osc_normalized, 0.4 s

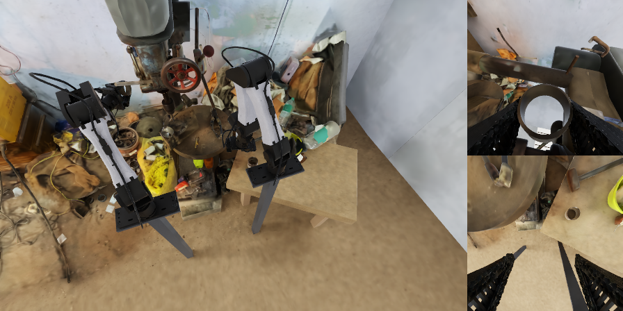R 235 -181 325, 24 6 -97, -20 -97 -11, 91. L 576 242 548, 78 -62 -11, 18 5 98, 60. Camera -341 49 1240, 51 -18 -84, -33 -94 0

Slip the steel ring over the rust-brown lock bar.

[0.083, -0.182, -0.289, -0.024, 0.096, 0.006, -0.95, 0.251, 0.043, 0.136, 0.011, -0.138, 0.155, 0.58]
